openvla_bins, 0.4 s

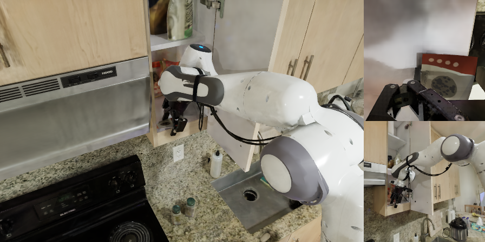R -52 23 1002, -32 71 62, 42 70 -58, 77. Camera 1276, 0 -79 -61

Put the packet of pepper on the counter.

132 127 121 128 128 128 162
